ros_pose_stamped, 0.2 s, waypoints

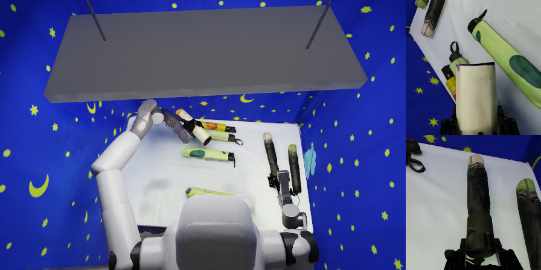R 335 -360 24, 85 -7 -53, 0 -99 14, 42. L 555 21 131, 0 -67 -74, -50 64 -58, 56. Camera -12 22 1142, 47 -2 -88, -6 -100 -1
right_pose: {position: {x: 0.3353, y: -0.3595, z: 0.0244}, orientation: {x: 0.874, y: 0.032, z: 0.481, w: 0.060}}
right_gripper: {position: 0.0417}
left_pose: {position: {x: 0.5548, y: 0.0208, z: 0.1310}, orientation: {x: 0.239, y: -0.902, z: 0.347, w: 0.093}}
left_gripper: {position: 0.0558}

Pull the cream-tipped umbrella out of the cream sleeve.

right_pose: {position: {x: 0.3353, y: -0.3628, z: 0.0263}, orientation: {x: 0.873, y: 0.031, z: 0.483, w: 0.064}}
right_gripper: {position: 0.0249}
left_pose: {position: {x: 0.5549, y: 0.0208, z: 0.1310}, orientation: {x: 0.239, y: -0.902, z: 0.348, w: 0.092}}
left_gripper: {position: 0.0412}
